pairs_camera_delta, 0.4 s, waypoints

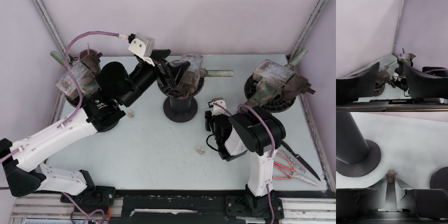R 186 17 1090, -15 -63 76, 98 -18 4, 24. L 20 -149 672, 68 -71 17, 68 53 -51, 75. Camera 967, -4 -52 -85

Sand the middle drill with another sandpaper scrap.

R: position x=-4 y=-4 z=+4 rotation rx=+0.6 ry=-1.0 rz=-0.4 grip=-24 | L: position x=+7 y=-1 z=+10 rotation rx=-1.7 ry=-0.2 rz=+0.5 grip=+1
